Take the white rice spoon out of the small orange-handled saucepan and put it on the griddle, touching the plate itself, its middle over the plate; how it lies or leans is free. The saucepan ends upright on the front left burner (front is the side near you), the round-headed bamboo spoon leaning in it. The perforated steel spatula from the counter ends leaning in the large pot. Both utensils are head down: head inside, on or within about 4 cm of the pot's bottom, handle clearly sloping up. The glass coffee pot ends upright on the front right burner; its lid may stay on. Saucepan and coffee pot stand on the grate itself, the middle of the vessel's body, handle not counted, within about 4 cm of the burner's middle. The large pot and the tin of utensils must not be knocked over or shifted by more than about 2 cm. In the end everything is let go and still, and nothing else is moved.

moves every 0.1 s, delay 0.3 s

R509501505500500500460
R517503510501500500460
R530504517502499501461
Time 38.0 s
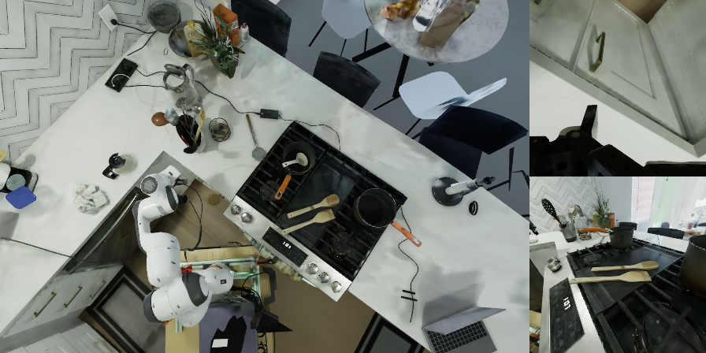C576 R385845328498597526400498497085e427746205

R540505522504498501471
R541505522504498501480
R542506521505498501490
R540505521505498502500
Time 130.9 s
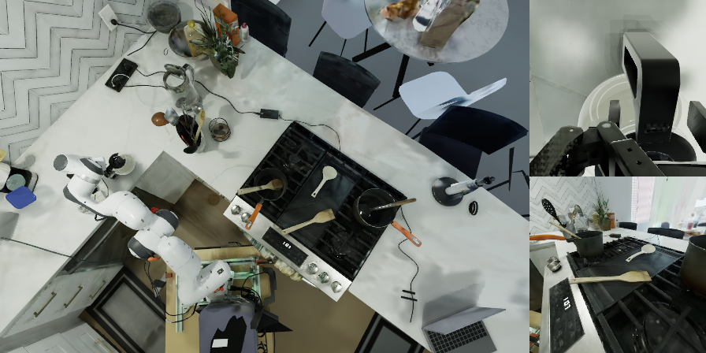C576 R291851346499598518421488560053e387786259

R500503502
R501502501
hold
R502498497
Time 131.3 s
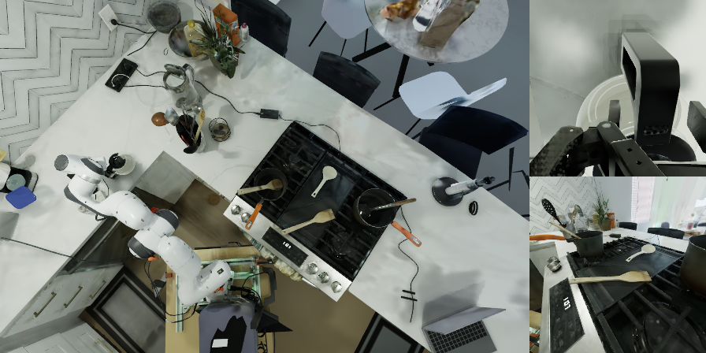C576 R291851347498598519421487559053e387786259

R501496496
R501496496
R500497497
hold
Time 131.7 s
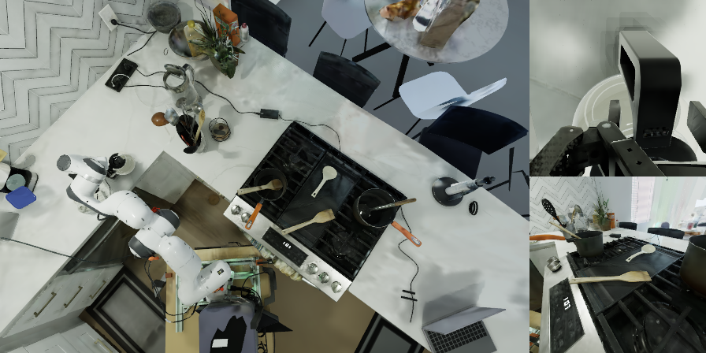C576 R291852347497598519421486559053e388786260

hold
R500502500
R499502501
hold
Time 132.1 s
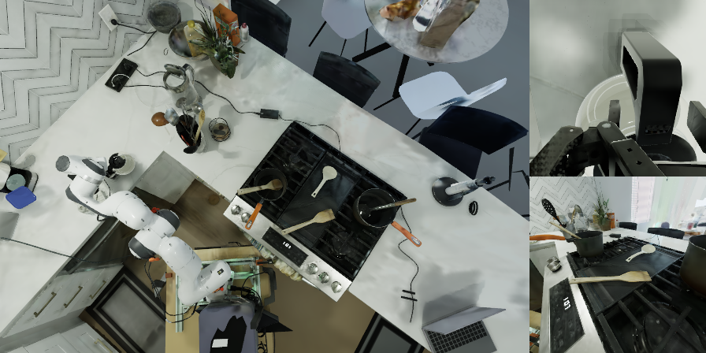C576 R292851346497598519420486559053e388784259

hold
hold
hold
hold
hold
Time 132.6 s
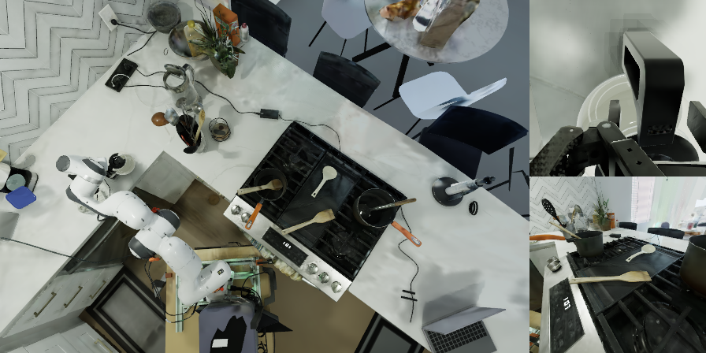C576 R292851346498598519420486559053e389784259

hold
hold
hold
hold
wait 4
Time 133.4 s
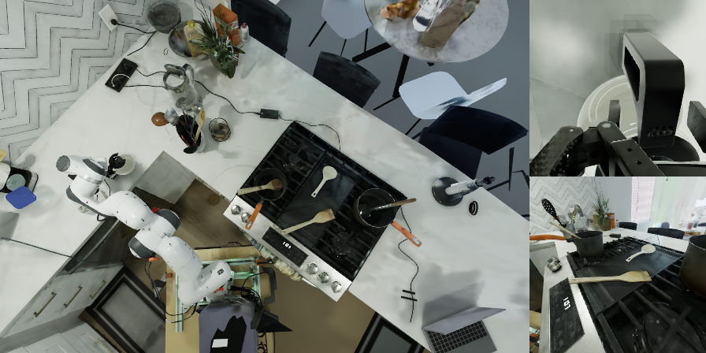C576 R292852346498598519421486559053e389784259

hold
hold
hold
hold
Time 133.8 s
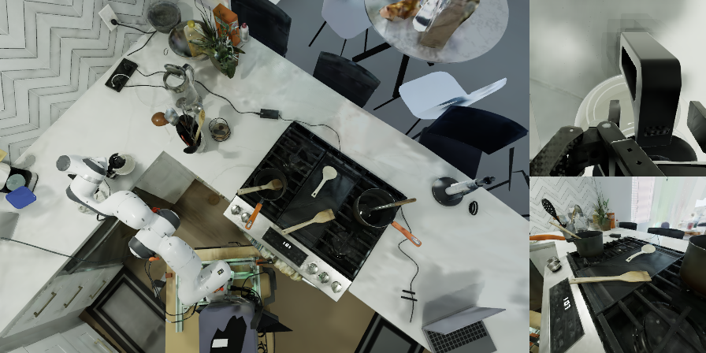C576 R291852347497598519421486559053e388785259

hold
R502500499
R502500499500500499460
R502500499500500499460
R502499499500500499460
R501499500500500500461
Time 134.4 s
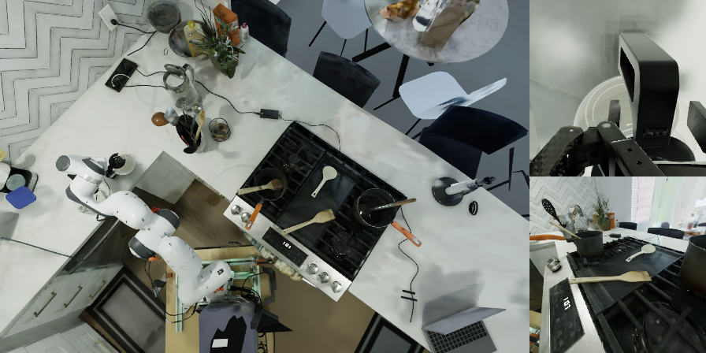C576 R291852347497598519421486559049e388785259

R501499500500500500470
R501499500500500500471
R501499500500500500471
hold
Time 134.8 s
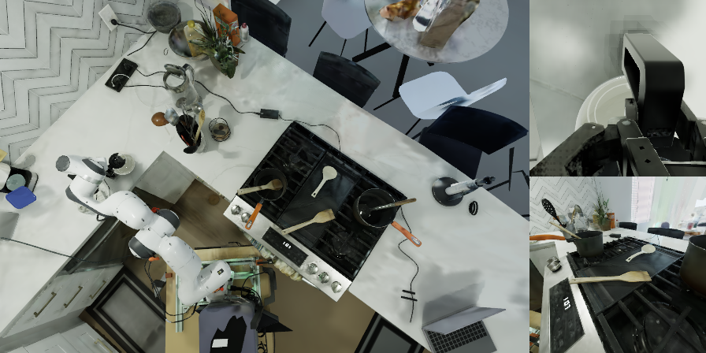C576 R291852346498598519421486559030e388785259

R501490500
R501481500
R511467497
R519454494501501500490
R531454488500502500490
R540456484
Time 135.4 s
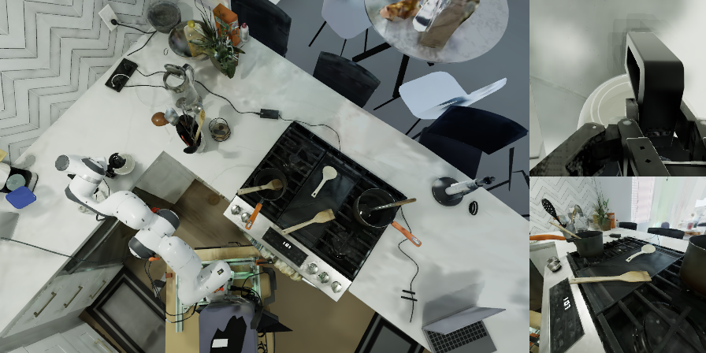C576 R292849347498598519421487560028e389784259

R547464479499502500490
R542476479
R543481476499502500490
R544484475
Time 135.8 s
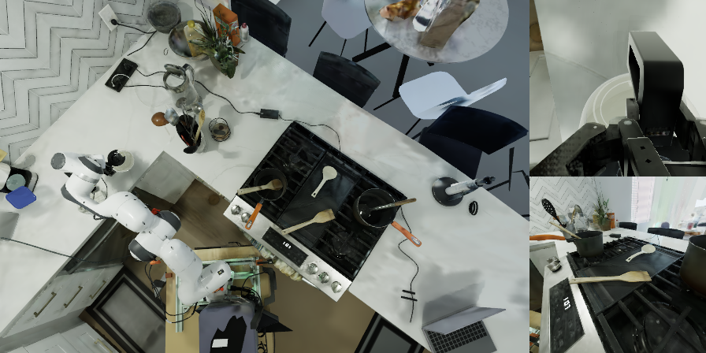C576 R298838347499598521422486562028e392778256

R546483475500502501490
R539485479
R541484479501502502490
R542484478
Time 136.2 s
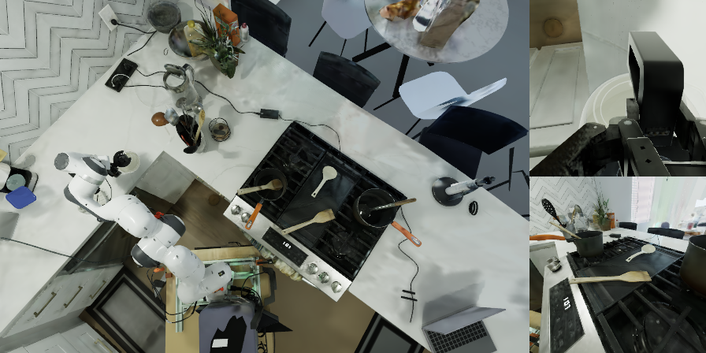C576 R310832343501598520424488564028e401768251

R546483478501501502490
R539485481
R541484481501501502490
R541484481502501502490
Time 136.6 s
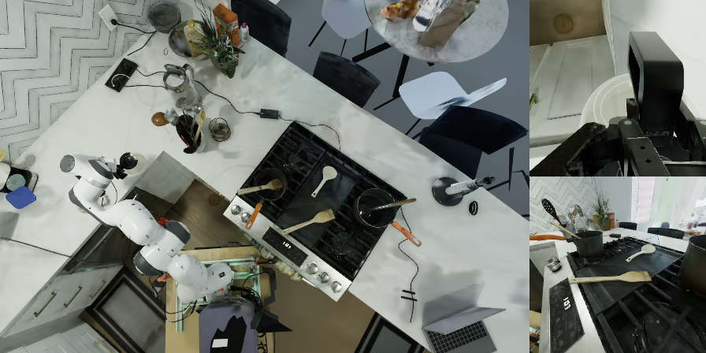C576 R321827339503598520427488567028e408760244

R545483481502501503490
R539485484502501503490
R541484484502501503490
R543484484502501502490
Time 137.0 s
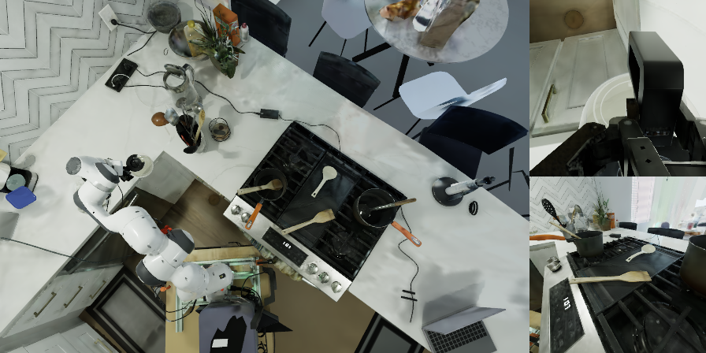C576 R332823336504598520429489569028e413754236

R546483484502501502490
R539486486502501503490
R540485485501501503490
R542485485501501503490
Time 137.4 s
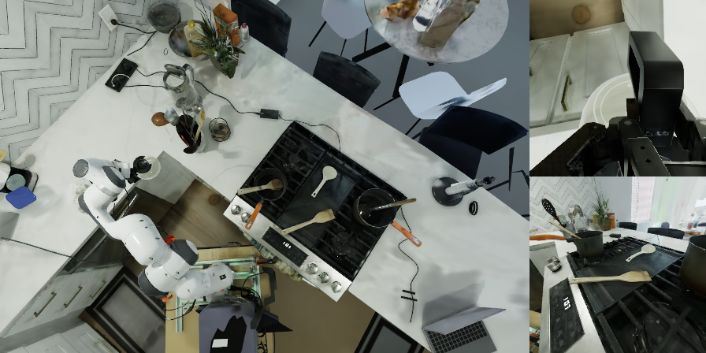C576 R342819333505598520430489571028e417751228

R546483484501501503490
R539486486
R540485485501501502490
R541485483501501502490
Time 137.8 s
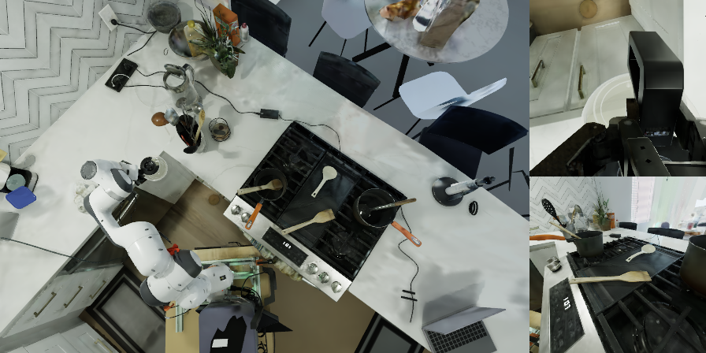C576 R354814330505598521433488573028e422748219

R545484482501502502490
R538487484
R540486483500501502490
R541485483500501502490
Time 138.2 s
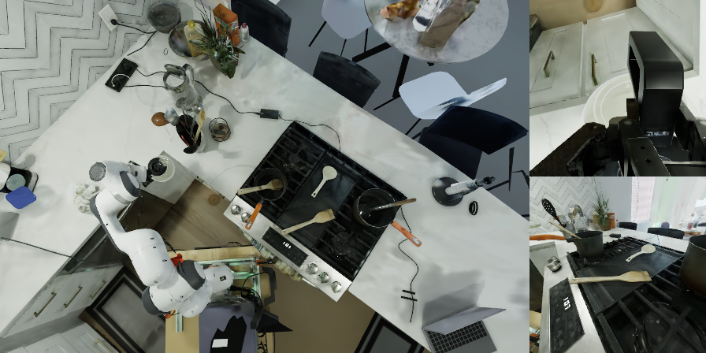C576 R365809328506598521435487575028e425747211

R545484483500502502490
R538487486
R538486485500501502490
R539486485500501502490
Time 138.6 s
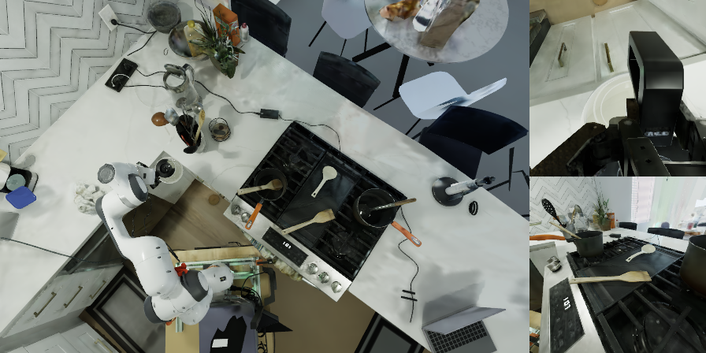C576 R377805326507597521437488577028e428746204

R543485484500502502490
R535488487501501503490
R537487486501501503490
R538487485501501503490
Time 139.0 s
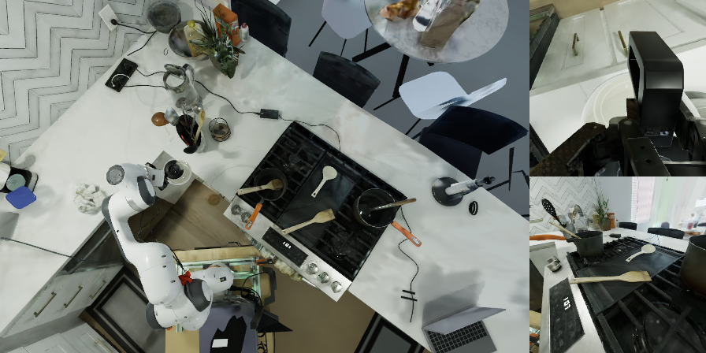C576 R388800323508597521439488579028e430747199

R542486484500501503490
R534489486
R535490486501501503490
R537490486501501502490
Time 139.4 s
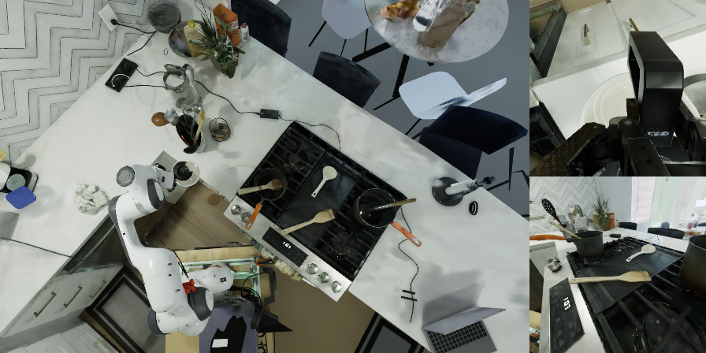C576 R400796321509597521442488581028e432747193

R542490485501502502490
R535491487
R537492487
R538492486501501501490
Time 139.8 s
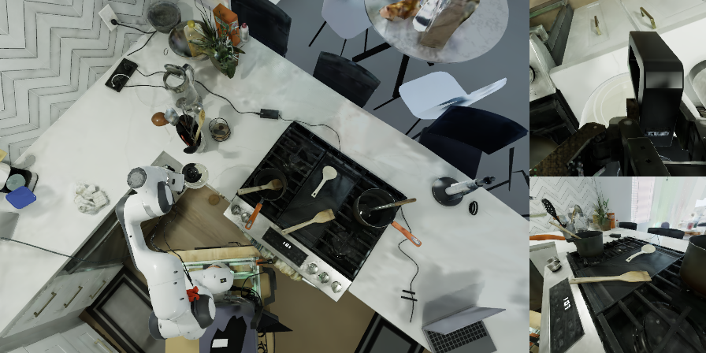C576 R411793318508598520445488582028e433748189

R543492485501502501490
R536494487
R539494487
R541495486502501500490
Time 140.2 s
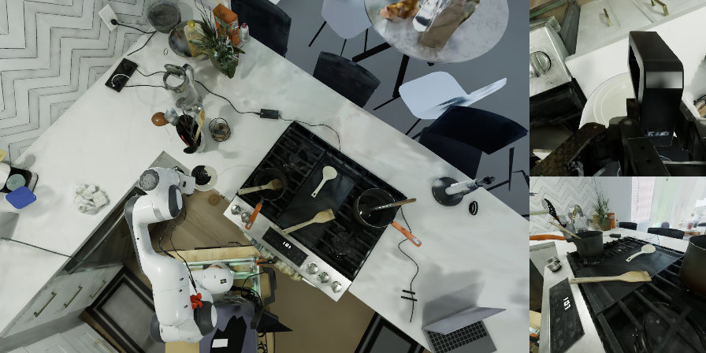C576 R420790315508598520447488584028e434749186

R546494485502502499490
R539496487
R540496486502501499490
R541497486501501499490
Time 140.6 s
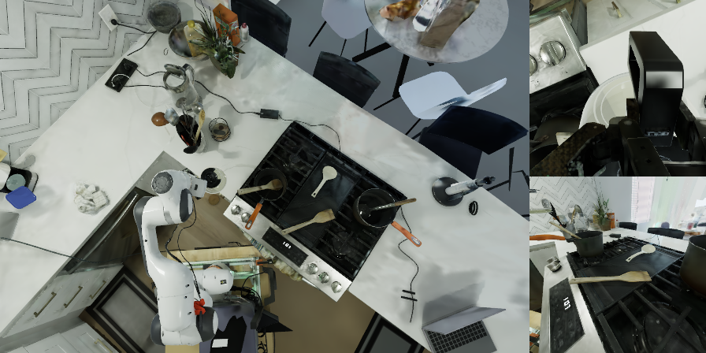C576 R433788312507598519450487586028e435750182

R546498484501502499490
R539498487
R539499486502501499490
R540500485502501499490
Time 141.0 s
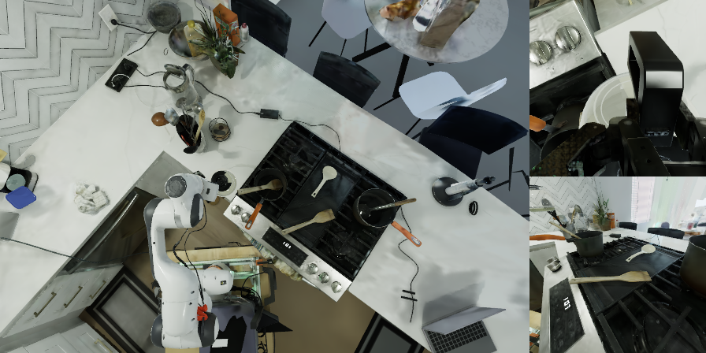C576 R443787309508598519453487587028e435751179

R545501484502501498490
R537501486
R538502485501501499490
R539503485501501499490
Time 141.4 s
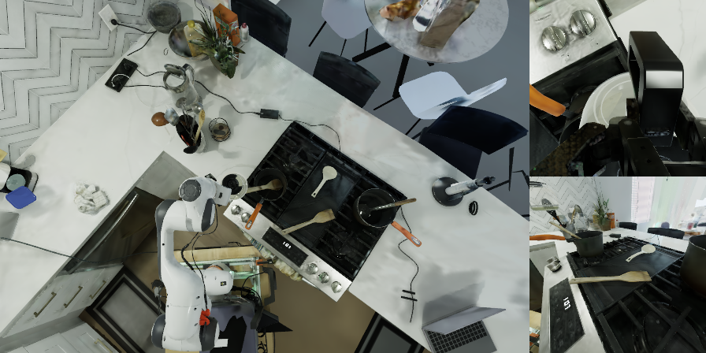C576 R455786306508598519456487589028e436752177

R544504483501502499490
R537503486
R538504485502501498490
R539505485502501498490
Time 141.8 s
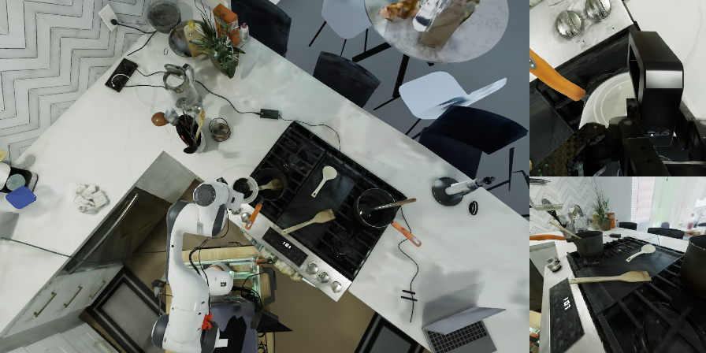C576 R466787302509598518459487590028e436752175

R543506484502501498490
R535505488
R537506488503501498490
R538507488503501498490
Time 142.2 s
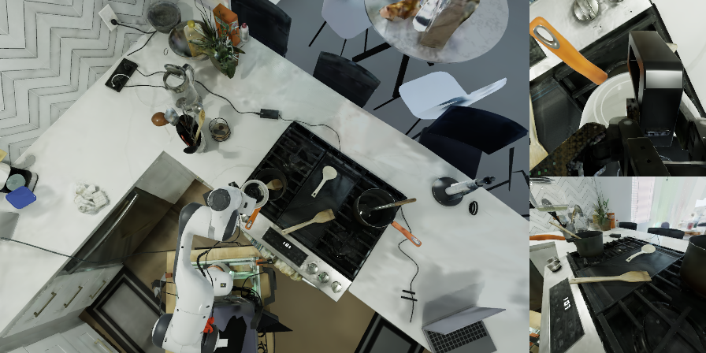C576 R479788296510598517463488592028e436753174

R543509487503501498490
R536507491504500498490
R538508491504501498490
R540509491504501497490
